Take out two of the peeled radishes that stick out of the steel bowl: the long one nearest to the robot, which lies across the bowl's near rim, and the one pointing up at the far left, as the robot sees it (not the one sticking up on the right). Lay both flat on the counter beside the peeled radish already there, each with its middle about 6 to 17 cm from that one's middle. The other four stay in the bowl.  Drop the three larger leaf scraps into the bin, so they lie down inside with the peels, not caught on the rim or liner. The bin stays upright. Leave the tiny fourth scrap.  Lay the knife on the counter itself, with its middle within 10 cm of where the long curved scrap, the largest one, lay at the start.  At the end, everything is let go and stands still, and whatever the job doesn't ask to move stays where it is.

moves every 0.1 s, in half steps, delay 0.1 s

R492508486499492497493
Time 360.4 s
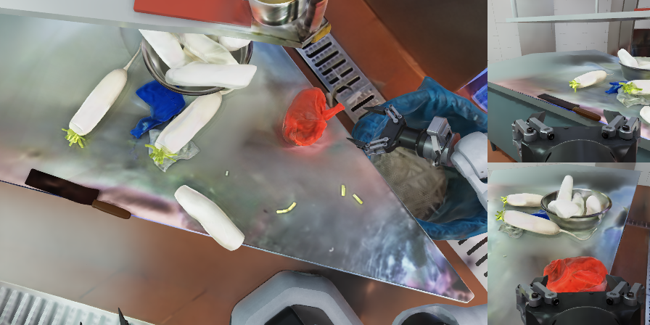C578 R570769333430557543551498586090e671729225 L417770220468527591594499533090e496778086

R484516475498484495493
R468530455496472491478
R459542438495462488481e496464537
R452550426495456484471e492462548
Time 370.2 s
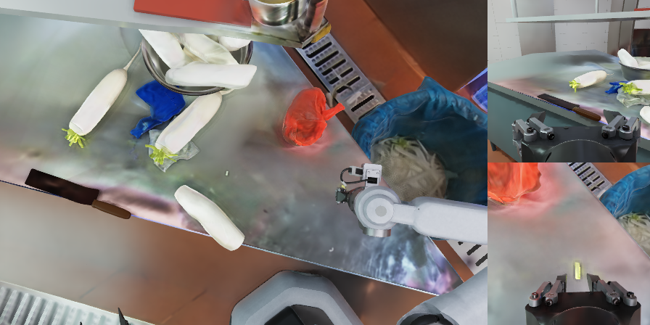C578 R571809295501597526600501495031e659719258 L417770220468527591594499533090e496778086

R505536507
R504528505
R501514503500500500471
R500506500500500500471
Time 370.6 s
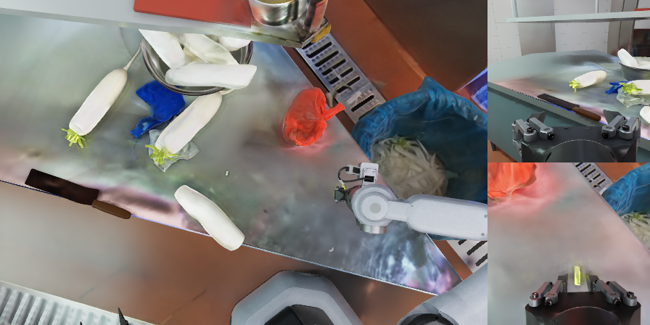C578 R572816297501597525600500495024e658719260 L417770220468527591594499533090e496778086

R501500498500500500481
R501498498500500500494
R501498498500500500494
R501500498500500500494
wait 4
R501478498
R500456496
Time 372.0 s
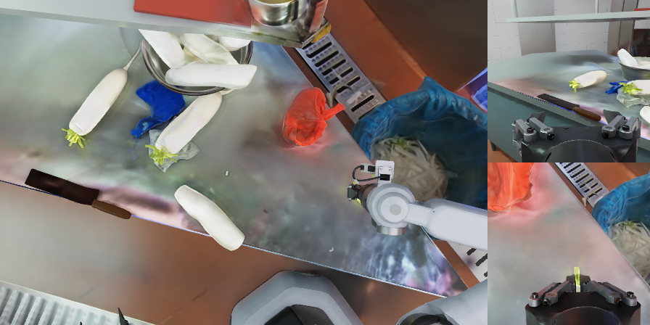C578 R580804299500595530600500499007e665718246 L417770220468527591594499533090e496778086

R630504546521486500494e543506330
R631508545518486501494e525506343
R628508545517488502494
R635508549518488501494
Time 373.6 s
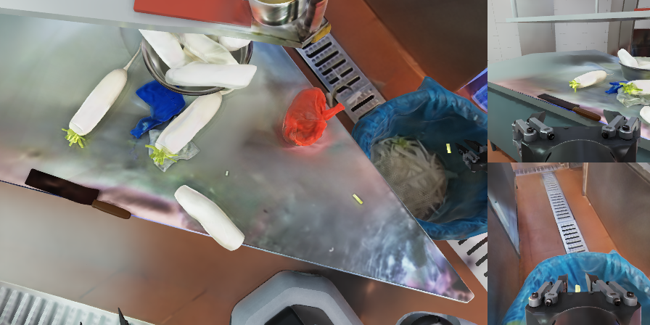C578 R654804329478574564594500533031e671716197 L417770220468527591594499533090e496778086

hold
hold
hold
hold
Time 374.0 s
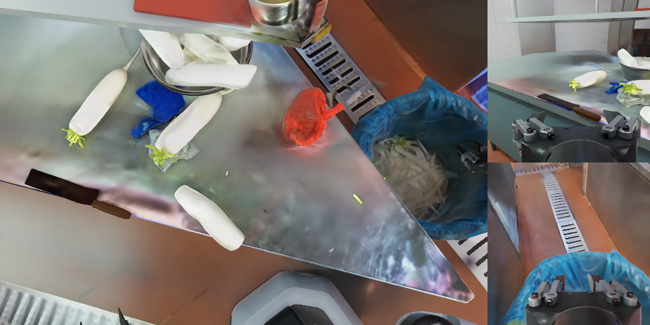C578 R654805329478574564594500533035e671716197 L417770220468527591594499533090e496778086

hold
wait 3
R483498486502496501500
R466498474502492501500
R432498449501484503500
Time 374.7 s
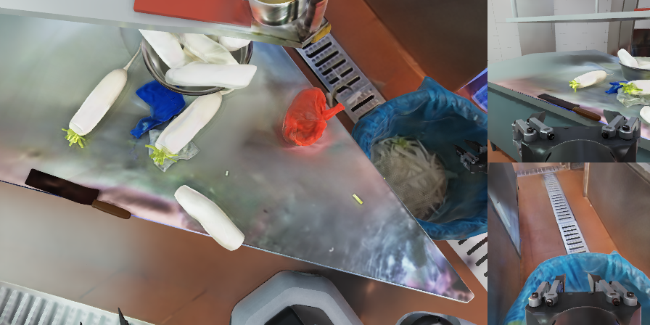C578 R652804328477573564594500534035e671716195 L417770220468527591594499533090e496778086

R410496432504478502500
R394498419504474502500e483514431
R389498416504474505500e481522430
R385492418505474507500
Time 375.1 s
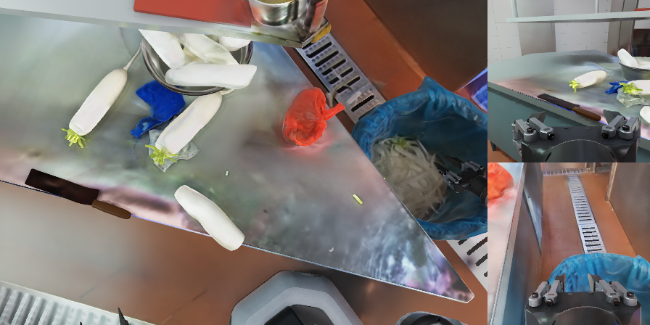C578 R635804315466571562588499548035e669715185 L417770220468527591594499533090e496778086

R386492417504472505500
R387494415503472504500e479504447
R387496415503474504500e477514446
R387494419504476505500
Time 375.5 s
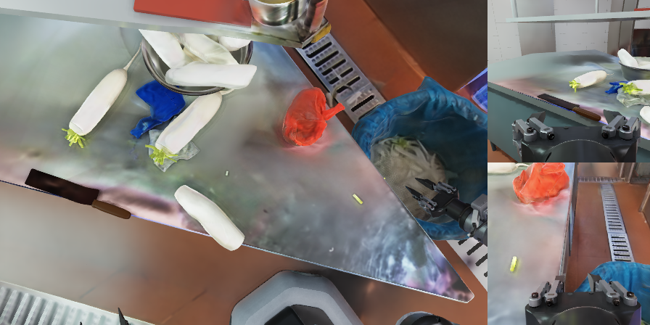C578 R614803298453568556577500564035e665716175 L417770220468527591594499533090e496778086

R386494421506474506500
R402510442502478505500
R418526462500484504500e503530504
R448528490501492503500e506540510
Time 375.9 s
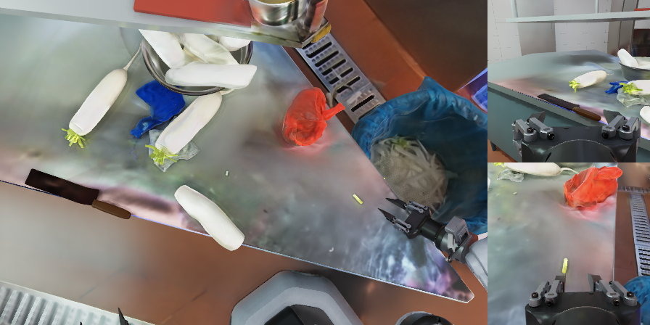C578 R594804285443565550566500575035e662717170 L417770220468527591594499533090e496778086

R469526506
R489516508
R497508501
hold
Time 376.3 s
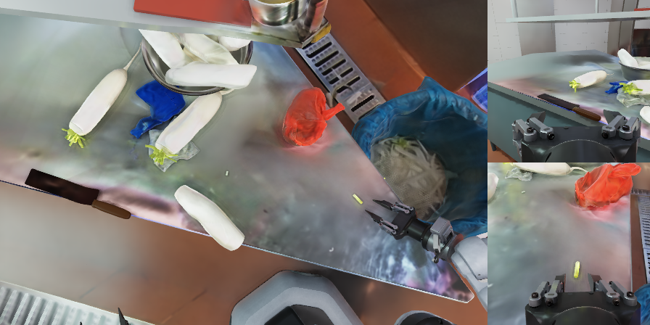C578 R588807285441564549564501577035e664723173 L417770220468527591594499533090e496778086

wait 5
R490512510501500498495
R480524519500500500495
R472528521499500502493
R475528520
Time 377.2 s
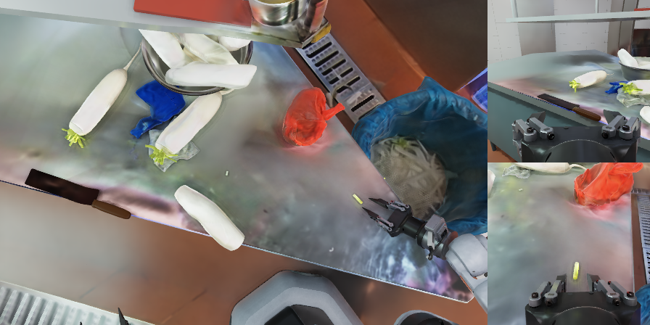C578 R586811287442565549564500577031e665726176 L417770220468527591594499533090e496778086

R478522515
R482518513
R492510507500500500472
R496504503500498500472
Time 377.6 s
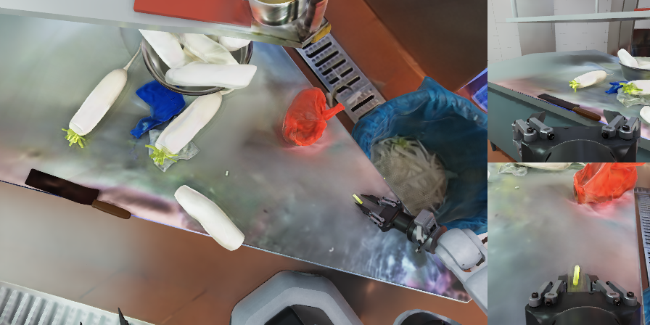C578 R582815291442565549564500576024e667730182 L417770220468527591594499533090e496778086

R500502500500500500481
R500500500500500500494
R501502498500500500494
R501502498500500500494
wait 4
R505482496
R509464491
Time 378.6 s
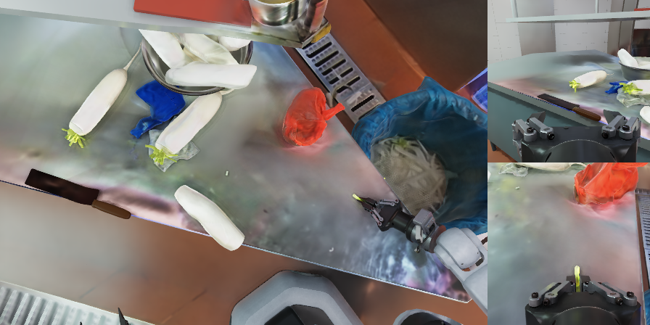C578 R582815291441565549564500577006e667730182 L417770220468527591594499533090e496778086

R531442501500498500494
R552430513500496500494
R587454541503494499494
R604482560504492497494
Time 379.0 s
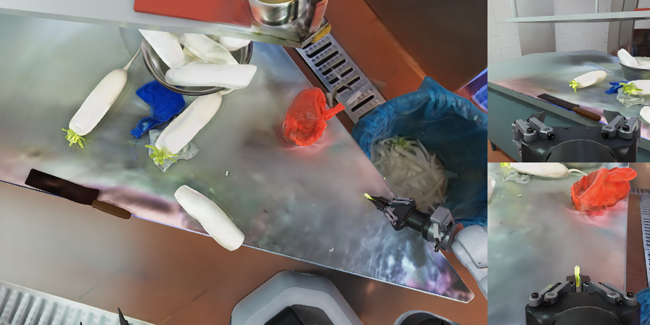C578 R589805291440565547562501578006e666725179 L417770220468527591594499533090e496778086

R616498571501492498494
R614498572501492498494
R617498574501492498494
R615498573503492499494
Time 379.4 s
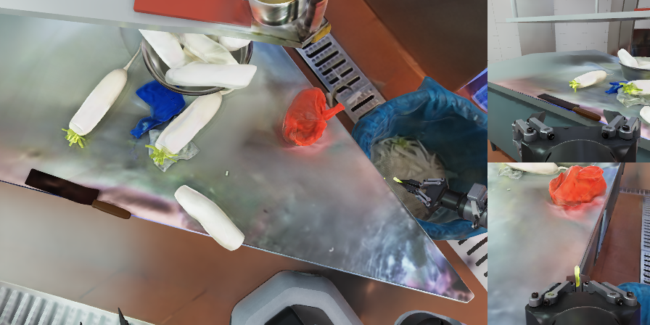C578 R611804303437565542556501583006e669724188 L417770220468527591594499533090e496778086

R616498575503492499494
R614498574502494501494
R612496575502494501494
R610498570503494499494
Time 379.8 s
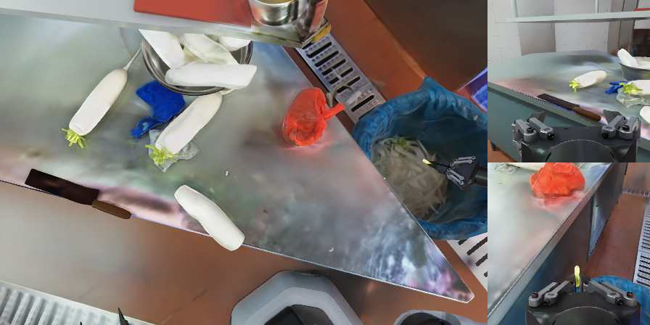C578 R632805316434565537550501587006e672725204 L417770220468527591594499533090e496778086

R595498559503494499494
R579498551500496500494
R555498537
R539498528503498499494e494486549
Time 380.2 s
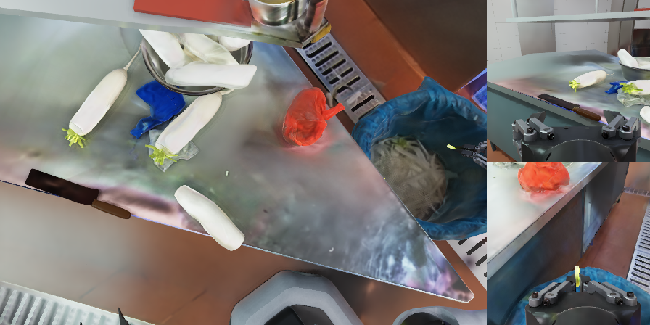C578 R649805326432565534546501589006e672726220 L417770220468527591594499533090e496778086

R517498514502498501530e496484528
R506500506500500500530
R497498501500500500525
R496496503500500500509
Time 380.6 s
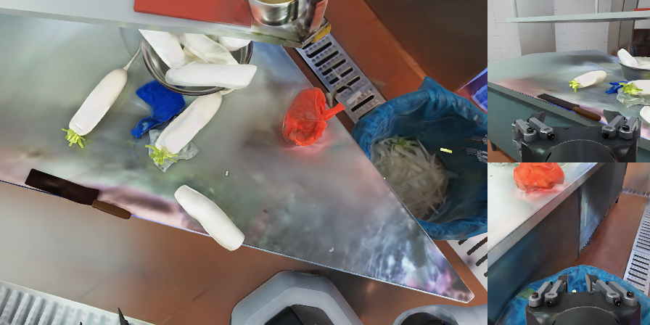C578 R653805328432565534546500589031e671725226 L417770220468527591594499533090e496778086

R494496503
R495496504
R496496503
hold
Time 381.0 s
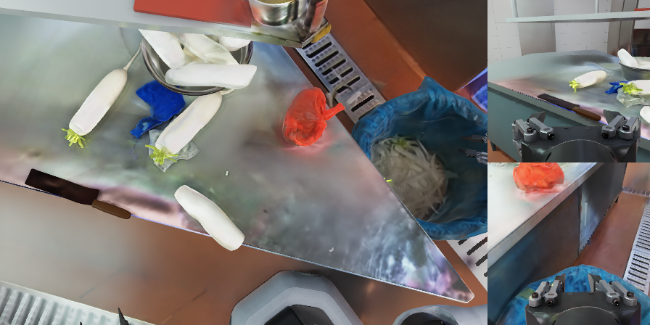C578 R653805328432565534546501589036e671725225 L417770220468527591594499533090e496778086

hold
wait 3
R482488504503498499500
R465476506
R431454513505494498500
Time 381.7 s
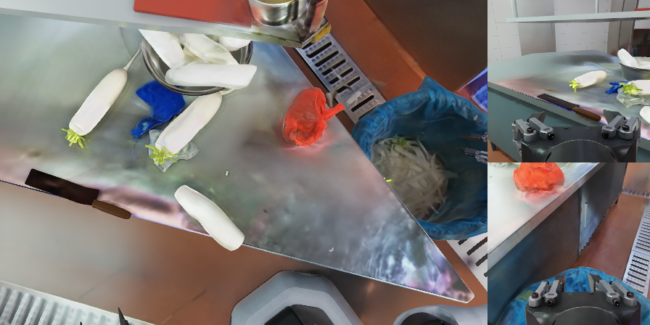C578 R651803329432565535545500589036e671724225 L417770220468527591594499533090e496778086

R409440516508492498500
R386428520508490498500e503474486
R382428520508490498500e502476492
R380430519509490496500
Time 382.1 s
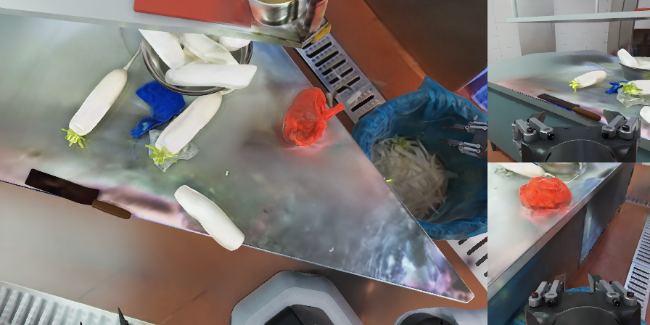C578 R633791333432565535542495591036e672721221 L417770220468527591594499533090e496778086

R380432519509490496500
R377434519510488499505
R377438521511488497505
R374444522509490496507
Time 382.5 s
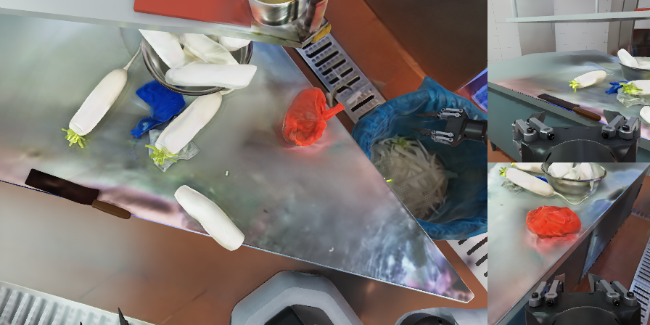C578 R610779337432564535536489593038e672719224 L417770220468527591594499533090e496778086

R371444523509490496505
R369450522511488497509
R371452523511488497507
R371460523511490497512
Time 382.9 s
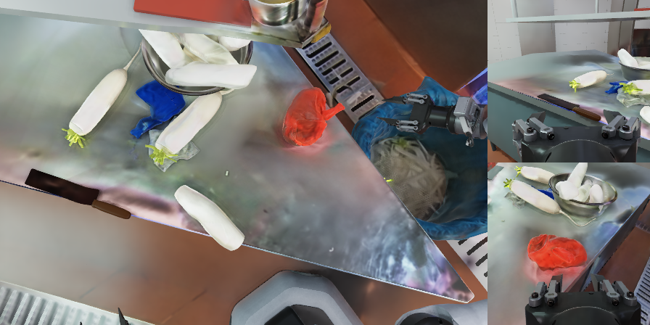C578 R584769342431564534530482594047e669720234 L417770220468527591594499533090e496778086

R368462523511490497508
R369468522509490496512
R368470523510490494508
R368478523509492491511
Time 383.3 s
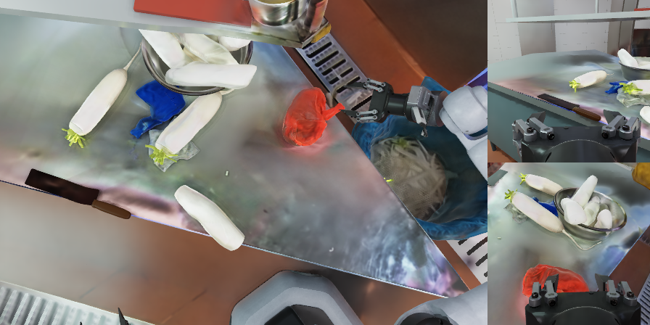C578 R558762348432564534523475594060e663720250 L417770220468527591594499533090e496778086

R367482525509494489507
R367488525509494484509
R368492528510496482506
R368502528507498479506
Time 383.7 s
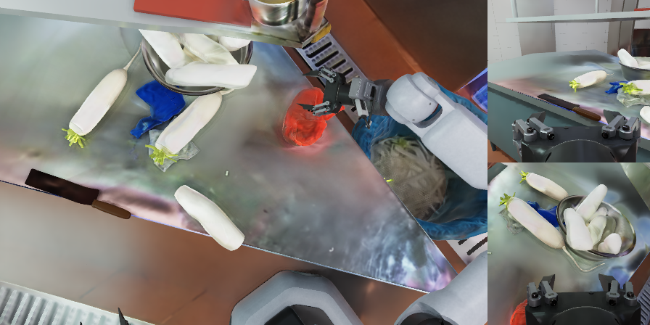C578 R532760352437569535517468593071e649717270 L417770220468527591594499533090e496778086

R371508527507500474500
R376516530507504470500
R383522538509506464500e314326548
R390526542510506462500
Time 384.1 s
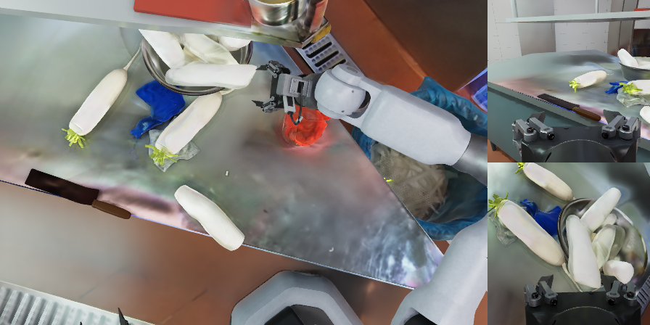C578 R504763356450578538511462592075e622699286 L417770220468527591594499533090e496778086

R395530545510506465500
R419542544506506476500
R440546547506504485500
R475546541502506492500e418498496
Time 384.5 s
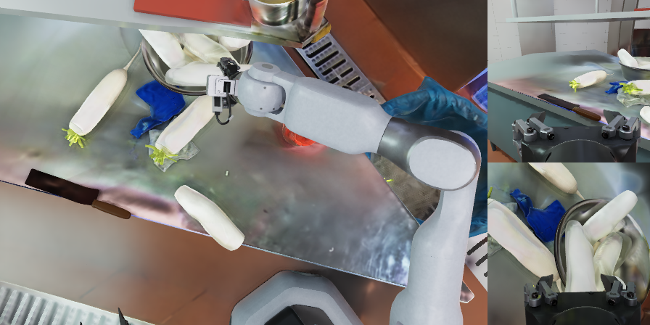C578 R483770362467584543504456590075e585682289 L417770220468527591594499533090e496778086

R484536525e440488490
R500512521
R506500515
R502498505
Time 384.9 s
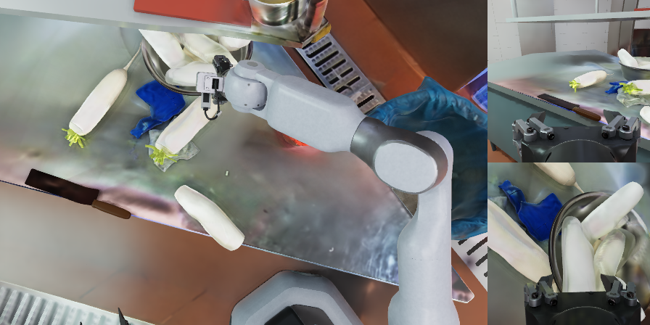C578 R480777366471585544504456589075e575682289 L417770220468527591594499533090e496778086

R500498504
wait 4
R495514509499498502500
R490530518
R488544525497500501500
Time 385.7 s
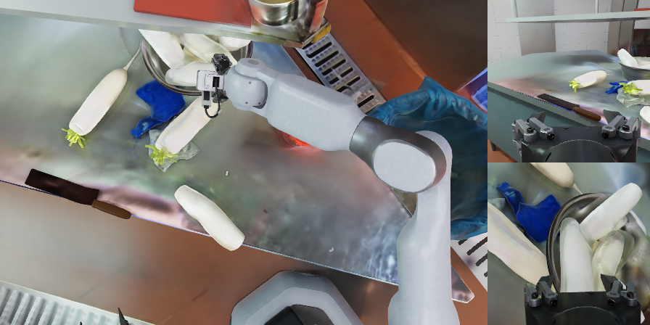C578 R479778368469585543505456590075e573683289 L417770220468527591594499533090e496778086

R483546527e448520499
R487538527500500500495e450512495
R493530526501500498495
R495524522500500500492
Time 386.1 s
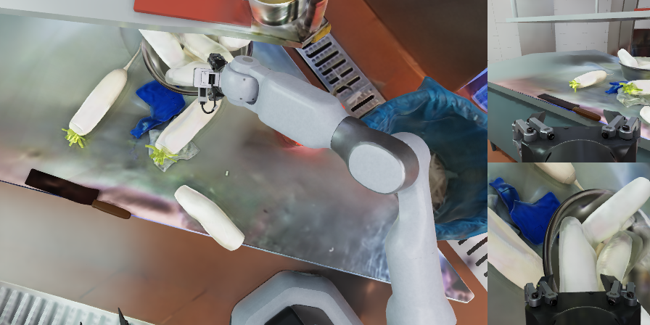C578 R476786373468585542504457590073e566687290 L417770220468527591594499533090e496778086

R493522517500500500495
R495512509501500498460
R500502504501500498460e489498496
R500496504502500501460
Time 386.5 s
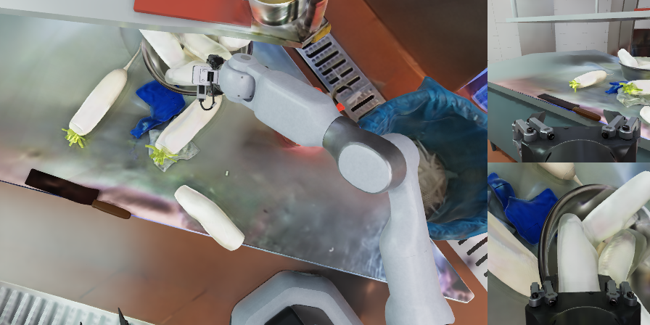C578 R475790375469585541504458590061e563691290 L417770220468527591594499533090e496778086

R501498503502500501460
R501498503502500501460
hold
hold
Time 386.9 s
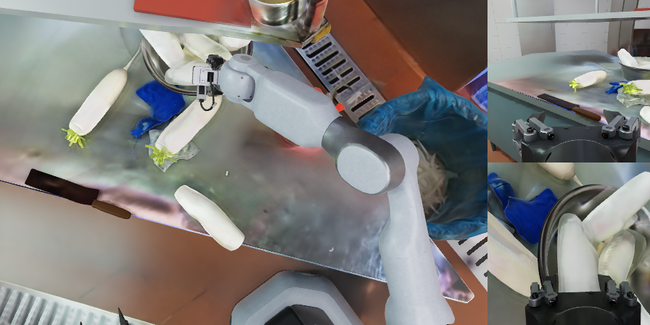C578 R475790375468585542504457590061e563690290 L417770220468527591594499533090e496778086

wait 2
R504480497501500503490
R508462493502500508490
R514442483504500518490
R514434471505500523490
R526438448503498527490e603446486
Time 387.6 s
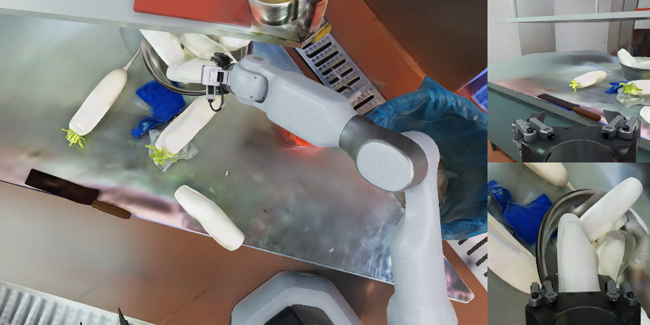C578 R479783374463581544509455589061e573685290 L417770220468527591594499533090e496778086

R534442430503496527490e618452480
R557460413504498523490
R565476399503500520490
R557502376494510515490
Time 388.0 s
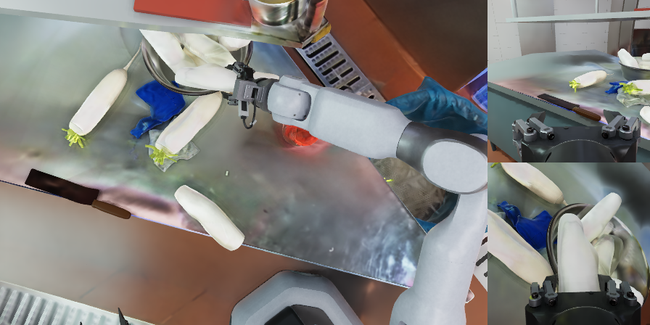C578 R489773362450572548518454587061e596678287 L417770220468527591594499533090e496778086

R546514368488520514490
R529530361481530514490
R519538362476538514490
R515544360474540513490
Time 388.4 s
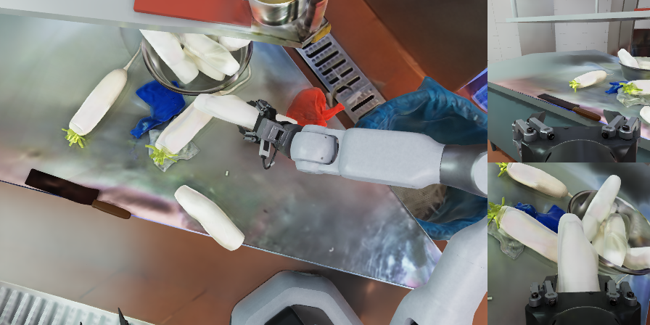C578 R500778339453572551540466585061e613680283 L417770220468527591594499533090e496778086

R513546361475540516490
R511558380480534516490
R509570396483528514490
R507582433489516508490
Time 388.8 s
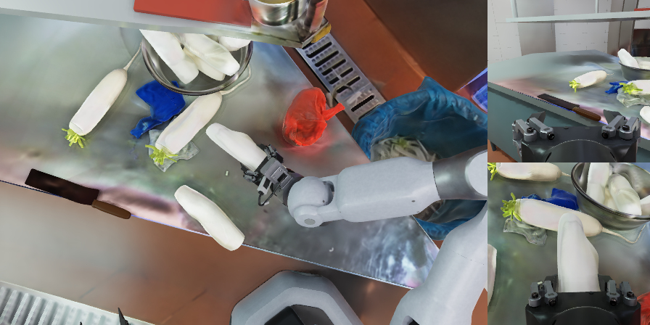C578 R504789315460575553567484573061e611685286 L417770220468527591594499533090e496778086

R499584461495506504490
R498564487
R497546494e481532517
R493518501e495520509
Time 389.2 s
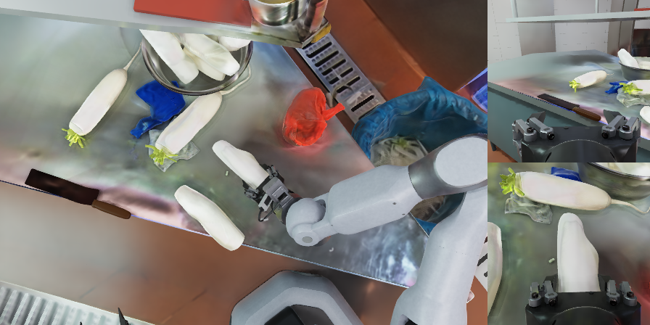C578 R506803308462576552571488569061e604691291 L417770220468527591594499533090e496778086

R493504501
R492494502
R492494502
R493494501
R493494501
R494496499
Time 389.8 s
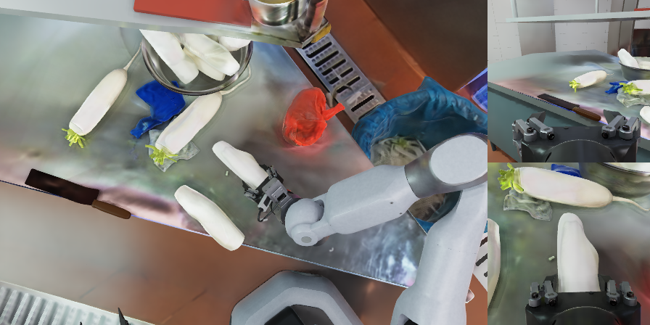C578 R505805308462576552571488569061e603693292 L417770220468527591594499533090e496778086

R496498500
hold
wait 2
R501512498
R501524498503498499490
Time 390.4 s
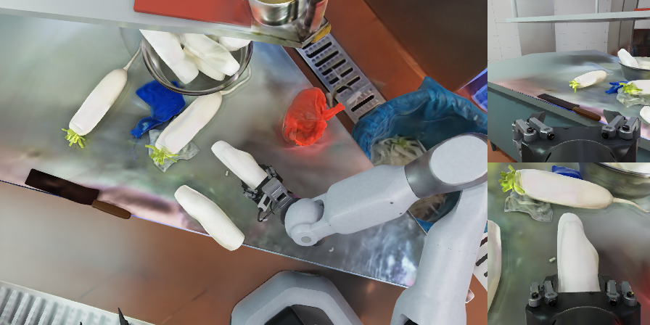C578 R505805308461576553571488569061e603694292 L417770220468527591594499533090e496778086

R504530497
R505530496
R503524499
R503518499
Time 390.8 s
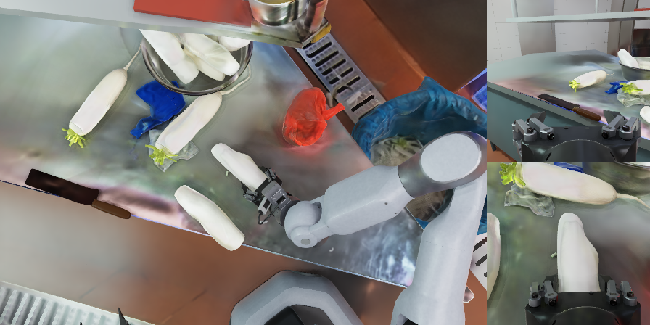C578 R505810308460575553570488570061e600696294 L417770220468527591594499533090e496778086

R504510502501500498514
R502504501501500498509
R502502501501500498508
R505504498
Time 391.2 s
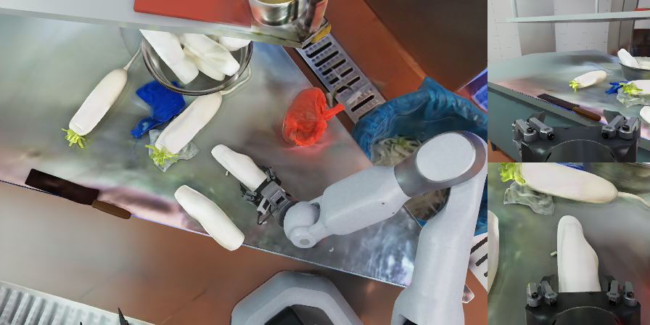C578 R504811308460575553570487570069e599697294 L417770220468527591594499533090e496778086

R505506498
R505506498
R505504498
R505504498
R504504497
hold
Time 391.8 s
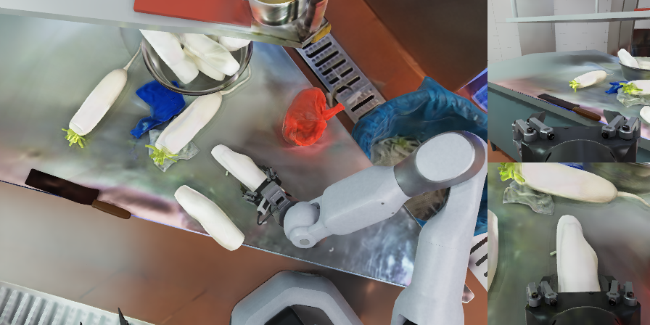C578 R505811308461575554570487570070e599696294 L417770220468527591594499533090e496778086

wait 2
R503480495
R508460490
R502424496
R498402499503500504500
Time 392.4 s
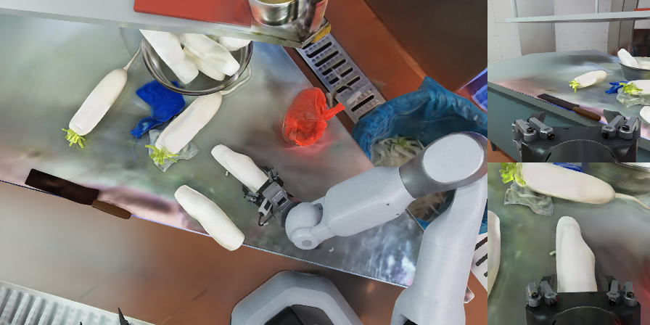C578 R506807307462576553570486570070e602694293 L417770220468527591594499533090e496778086

R474394534506498510500
R457402561505498512500
R446410594507500513500
R439416606508500514500e509498496
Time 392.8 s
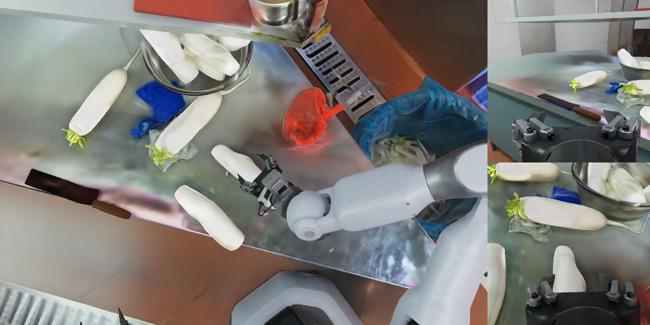C578 R501789314457573554569488571070e609688288 L417770220468527591594499533090e496778086

R437432614508502514500e493506505
R435442615508502514500
R434458616508500514507
R433464621510500515507
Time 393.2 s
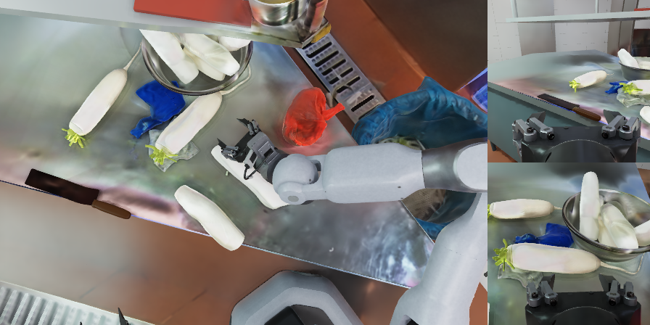C578 R488776335451566557570491571071e607688289 L417770220468527591594499533090e496778086

R436482625508502514509
R432490624507500516505
R433506625510500515500e438548525
R438518626510502515500e431560526
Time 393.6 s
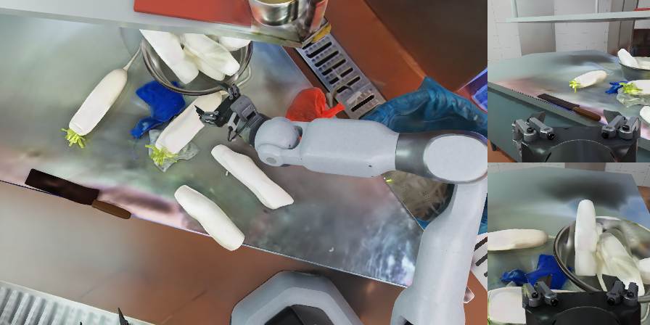C578 R474773357444557560570494571079e596692293 L417770220468527591594499533090e496778086

R439536615507502513500
R440542613508502511500
R447540596507502508500
R456536581504502505500
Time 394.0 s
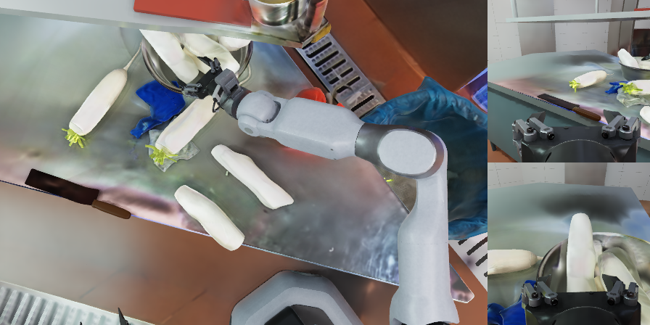C578 R461781378439550562570497571080e581704297 L417770220468527591594499533090e496778086

R466522557
R478514540
R490506522
R497500510
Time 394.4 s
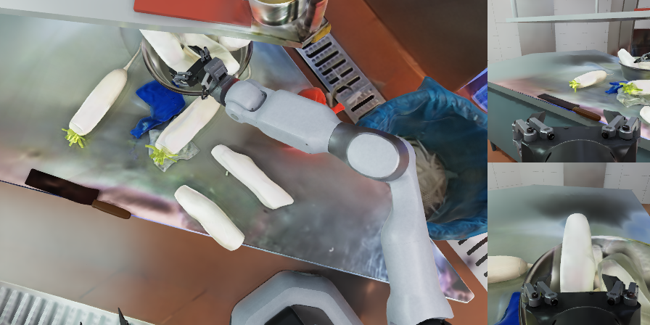C578 R455786388439548563570497571080e571711297 L417770220468527591594499533090e496778086

hold
hold
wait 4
R489510512499500502500
R479518525498500504500
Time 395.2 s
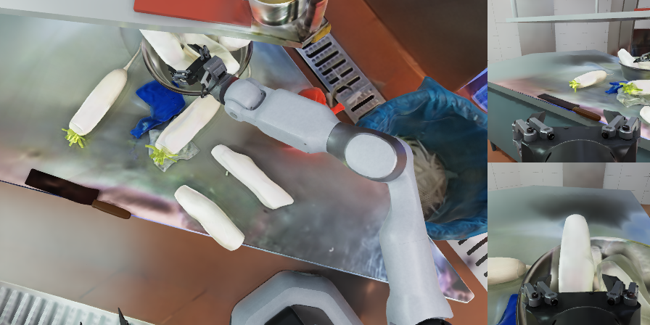C578 R454786389438548563570497571080e569713296 L417770220468527591594499533090e496778086

R474524536
R473524545499502502500
R476520539
R482516536
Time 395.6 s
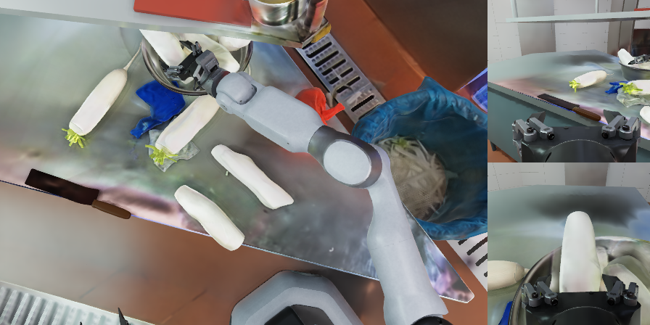C578 R448791394437548561570500572080e560720294 L417770220468527591594499533090e496778086

R488510530502502501493
R489508524502502501493
R496504516500502500460
R500500509500502500460
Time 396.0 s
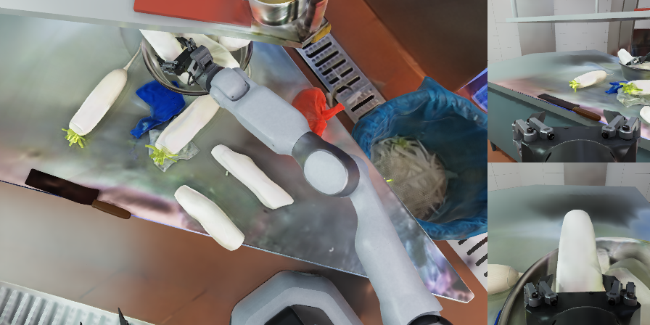C578 R444793399437548562570500571070e552727291 L417770220468527591594499533090e496778086

R503496504502500501460
R501496503502500501460
R499498502500500500460
R501498503500500500460
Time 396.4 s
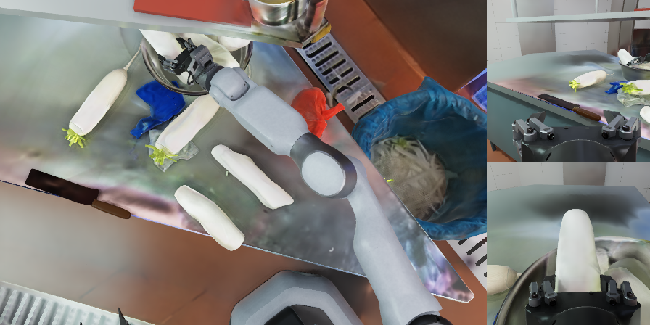C578 R444794399438548562570500571064e551728291 L417770220468527591594499533090e496778086

R501496503
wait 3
R504482497506502501490
R508464493511504501490
R509446489512502502490
